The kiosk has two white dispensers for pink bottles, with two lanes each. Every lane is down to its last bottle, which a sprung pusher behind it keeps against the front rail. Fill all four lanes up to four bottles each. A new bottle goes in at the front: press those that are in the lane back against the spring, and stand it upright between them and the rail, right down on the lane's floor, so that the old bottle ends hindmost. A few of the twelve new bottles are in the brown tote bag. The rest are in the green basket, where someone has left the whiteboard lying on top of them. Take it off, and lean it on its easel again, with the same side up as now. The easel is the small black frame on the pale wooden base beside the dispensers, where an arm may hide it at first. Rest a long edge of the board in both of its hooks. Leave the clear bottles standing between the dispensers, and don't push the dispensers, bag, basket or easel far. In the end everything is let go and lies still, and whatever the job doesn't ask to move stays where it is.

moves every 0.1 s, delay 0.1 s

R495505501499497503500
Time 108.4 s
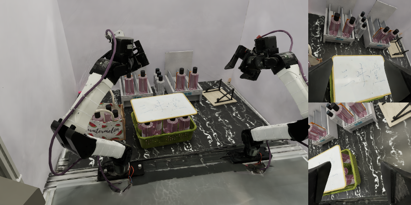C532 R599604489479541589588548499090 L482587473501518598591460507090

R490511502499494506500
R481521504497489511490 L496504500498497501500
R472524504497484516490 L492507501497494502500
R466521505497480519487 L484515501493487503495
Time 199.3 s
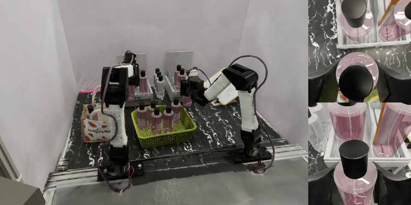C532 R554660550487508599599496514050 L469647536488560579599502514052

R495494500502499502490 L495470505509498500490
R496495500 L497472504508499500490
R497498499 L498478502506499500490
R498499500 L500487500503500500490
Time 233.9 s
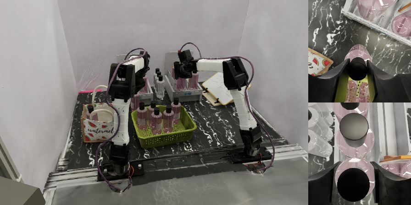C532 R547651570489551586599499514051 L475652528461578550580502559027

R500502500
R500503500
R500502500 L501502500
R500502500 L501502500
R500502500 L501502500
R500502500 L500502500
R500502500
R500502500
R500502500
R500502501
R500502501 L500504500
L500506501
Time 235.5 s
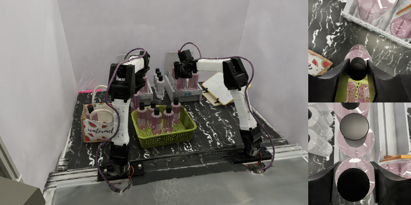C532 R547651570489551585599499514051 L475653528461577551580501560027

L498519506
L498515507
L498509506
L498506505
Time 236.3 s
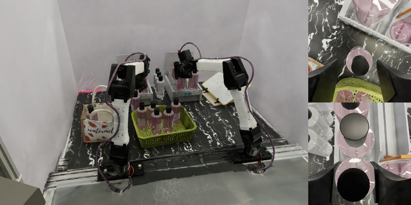C532 R547651570489551585599499514051 L474656531460574554580499561064

L500510495496501500500
L500509495496501500500
L500507496496501500500
L501505497497501500500
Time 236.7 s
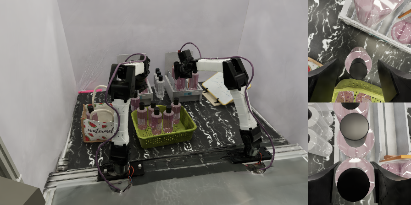C532 R547651570489551585599499514051 L474657530459574554580499561066

L501505497497501500500
L501505497
L501505498
L499511500502501502500
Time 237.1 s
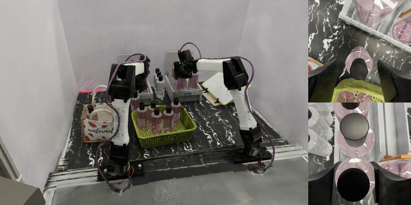C532 R547651570489551585599499514051 L474658530459574553580501560066

L498517502506501505500
L495527506513500509500
L493524513520500512500
L494511517522499510500
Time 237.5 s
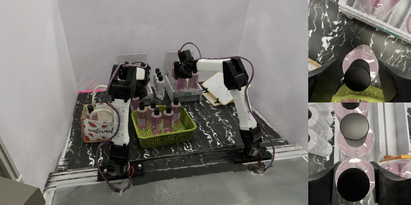C532 R547651570489551585599498514051 L473670527457574552581506558066

L493497519520498508500
R498501500500500501520 L494482520518498505500
R497501500500500501520 L496479517514498502500
R497501500500500501519 L496481512511498501500
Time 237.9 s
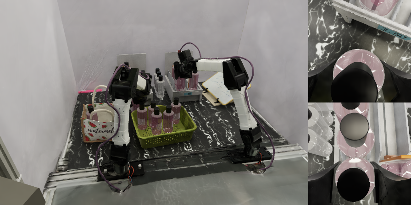C532 R547652570489551585599498514059 L472677529453565560581505558066

R498492499 L497482509509498501500
R499482499503500503500 L498483507508498501460
R500480499503500503500 L498484506507498501460
R500480499503500503500 L498485505506498500460
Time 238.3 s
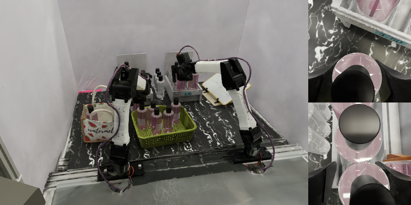C532 R546656570490554584599497514070 L472676530452562562581504558054

R500481499503500503500 L498486504505499500460
R500481499503500503500 L498486504505499500460
R500482499503500503500 L499487504505499500460
R501478491503500502500 L500487505504499500490
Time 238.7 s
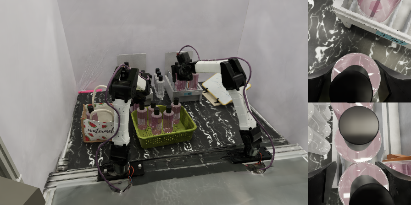C532 R546655570489553584599497514070 L472675530452561563581504559052

R502478483 L500490505504499500490
R504480471 L500494504
R505485461 L501496504
R504491461497501498500 L501497503
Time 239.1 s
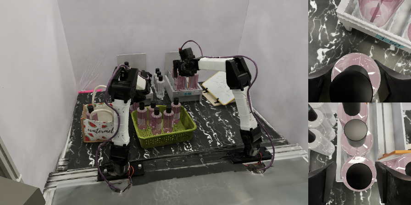C532 R547645566487549586599500515070 L471673531451559564580502560052

R507498459496498498500 L502490503
R511504458496496497500 L503482503501501499490
R514512458495495496500 L504477503
R508512458495490497500 L508465504501505500490
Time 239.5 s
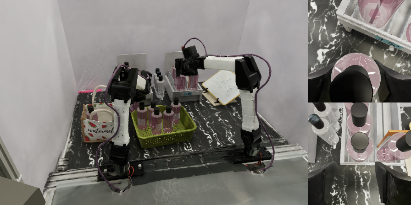C532 R550639553485548586598500517070 L472671531451559564580502560052

R501512457495485497500 L513459504500508500490
R499516456494482496500 L517457503499510501490
R492516456495480496500 L524458504499514501490
R487514457495479496500 L530462504498517501490
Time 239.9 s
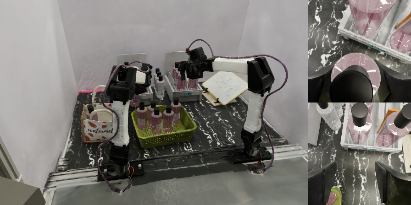C532 R553638541476550583596500528070 L473658534453555569582500557052

R483515457495478496500 L533465504497520501490
R486516469495483496500 L526478502496516500490
R484516468494483495500 L526478504497517500490
R480516464494482494500 L526477505497519500490
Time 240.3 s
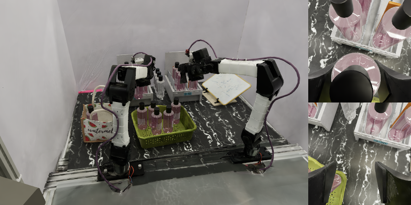C532 R550636530462550578590501544070 L480647536461553575589501546052

R477517458493480494500 L530473507498521500490
R474515454494479494500 L530471510500522499490
R476514457494481493500 L527474510500521499490
R477516461494483493500 L523480508499519499490
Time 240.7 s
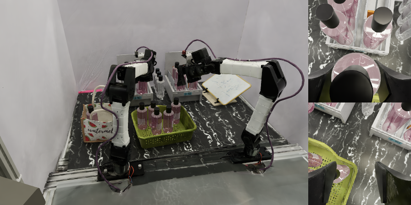C532 R543634519450552569581501558070 L484640538470552580594502534052

R481517468494486493500 L520485507499517499490
R484518475495488494500 L515491506499514498490
R486517481496490495500 L512497505499512498490
R487517484497491496500 L511499505499510498490
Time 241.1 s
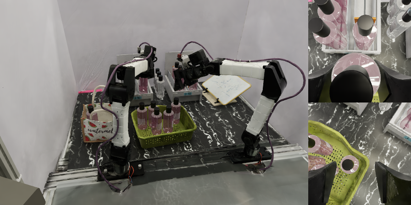C532 R537636510443555561573500568070 L488636539479552583597503523052

R488518486497492496500 L508499505500508497490
R490518488497493496500 L506499505500507497490
R492521492497495496500 L505500506500506497490
R493524494497496496500 L504501506500506497490
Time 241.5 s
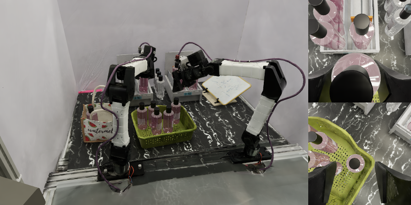C532 R535636507440556557569501572070 L489636539482553583598503519052

R494527496497497496500 L504502506501505497490
R493528498498497496500 L504504506501505497490
R492524498498497496500 L505503506501505497490
R492521499498497497500 L506504505501505497490
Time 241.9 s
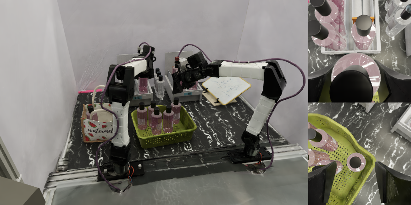C532 R535638507440557557569500573070 L488636540482553583598503519052

R492519499498497497500 L506505504500505497490
R493520499498497497500 L506505504500505497490
R494521498498497496500 L506505504500505497490
R494521498498497496500 L506505504500505497490
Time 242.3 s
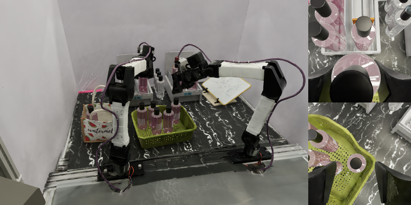C532 R534638507439556557568500573070 L488636540483553583598503518052

R495520498497498496500 L506504503500504498490
R496514499498499497500 L505503502500503498490
R498506500 L504502502
L502502501
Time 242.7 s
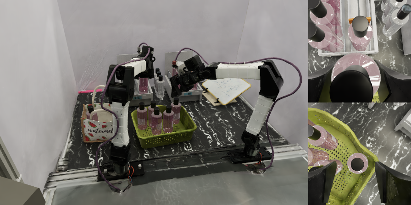C532 R533643506440559554567500574070 L489636541487553584599501515052

hold
hold
hold
hold
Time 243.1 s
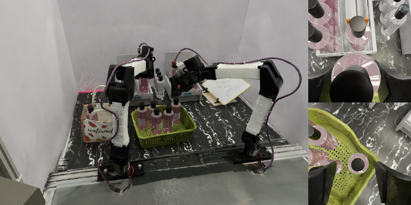C532 R533643506440559554567500574070 L489637541488553584599500514052

hold
R496503504502500503500
R491508508504500506500
R490522509505500506500
R490532509504500506500
R490531509504500505500
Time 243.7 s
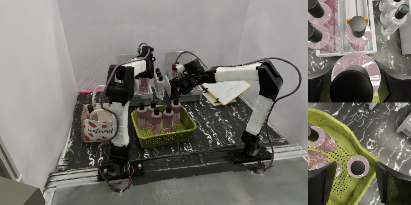C532 R532648507439557555567500574070 L489637541488553584599500514052

R492533508502500503500
R493533507502500503500
R495533506501500502500
R500534502499500499500
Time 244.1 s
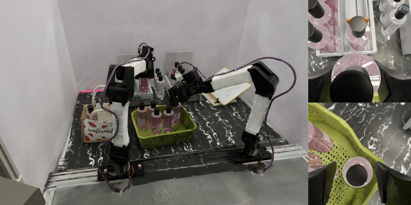C532 R531661508439556555567500574070 L489637541488553584599500514052

R503531500498500497500
R503518500
R502509501
R500502502
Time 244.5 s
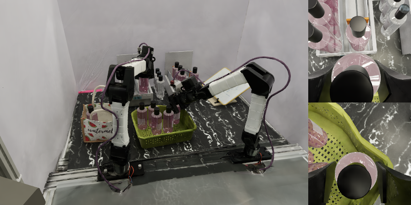C532 R532670507440559554567499574070 L489637541488553584599500514052

R499501502
R500502502500500500460
R501502502499500500460
R501503501499500500460
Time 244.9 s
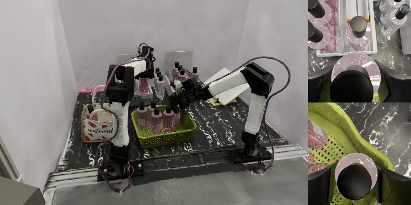C532 R532670507440559554567499574055 L489637541488553584599500514052

R501503501499500500460
R501503501499500499460
R501502501500500499460
R500502500
